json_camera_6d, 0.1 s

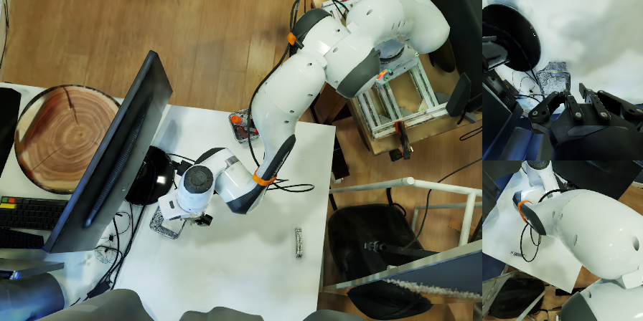R -160 176 1369, -18 39 90, 90 43 0, 29. Camera 1529, 0 -18 -98
{"arm": {"position": [-0.160, 0.176, 1.369], "rotation": [0.394, -0.813, 0.428, 0.900, 0.435, -0.004], "gripper": 0.029}}

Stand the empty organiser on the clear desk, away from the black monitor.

{"arm": {"position": [-0.166, 0.177, 1.366], "rotation": [0.376, -0.826, 0.419, 0.906, 0.423, 0.020], "gripper": 0.030}}
